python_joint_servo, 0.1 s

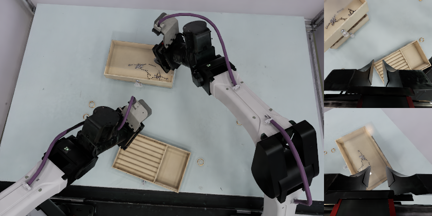R joints 28 128 100 -5 -22 -15, 511 26 123, 52 70 -50, 81 -58 3, 50. L joints -35 78 41 -7 7 7, 274 91 99, 52 -52 -68, -71 -70 -1, 27. Camera 147 1 753, 28 2 -96, 6 -100 0
right.servo_j([0.480, 2.226, 1.753, -0.088, -0.392, -0.264])
right.gripper.move(0.050)
left.servo_j([-0.612, 1.355, 0.719, -0.128, 0.122, 0.127])
left.gripper.move(0.027)

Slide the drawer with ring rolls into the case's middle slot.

right.servo_j([0.479, 2.247, 1.741, -0.144, -0.381, -0.270])
left.servo_j([-0.647, 1.335, 0.798, -0.371, 0.254, 0.301])
left.gripper.move(0.026)
